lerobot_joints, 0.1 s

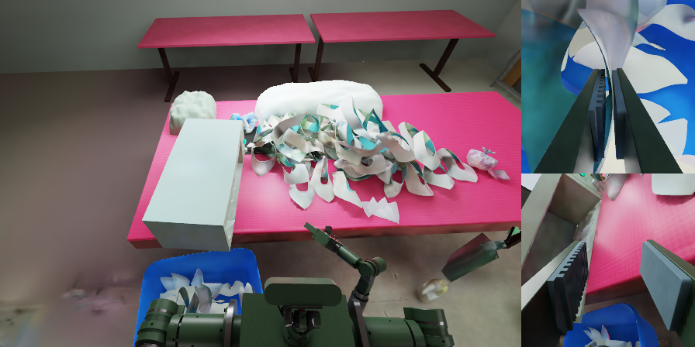R joints 106 -103 -87 -134 26 91 29, 420 -119 167, 76 55 -35, 9 -62 -78, 37. L joints 104 47 -7 -132 40 92 -107, 115 352 -163, 50 12 -86, 34 -94 6, 5. Camera -101 76 1132, 65 2 -76, 2 -100 -1
{"right_j1.pos": 106.3, "right_j2.pos": -103.4, "right_j3.pos": -87.2, "right_j4.pos": -133.6, "right_j5.pos": 26.1, "right_j6.pos": 90.6, "right_j7.pos": 29.0, "right_grip.pos": 43, "left_j1.pos": 104.1, "left_j2.pos": 46.7, "left_j3.pos": -6.6, "left_j4.pos": -131.7, "left_j5.pos": 40.2, "left_j6.pos": 92.5, "left_j7.pos": -106.7, "left_grip.pos": 6}

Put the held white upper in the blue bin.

{"right_j1.pos": 106.2, "right_j2.pos": -103.6, "right_j3.pos": -87.3, "right_j4.pos": -133.3, "right_j5.pos": 26.0, "right_j6.pos": 90.6, "right_j7.pos": 29.2, "right_grip.pos": 41, "left_j1.pos": 104.1, "left_j2.pos": 46.9, "left_j3.pos": -6.8, "left_j4.pos": -130.8, "left_j5.pos": 40.1, "left_j6.pos": 92.1, "left_j7.pos": -107.4, "left_grip.pos": 47}
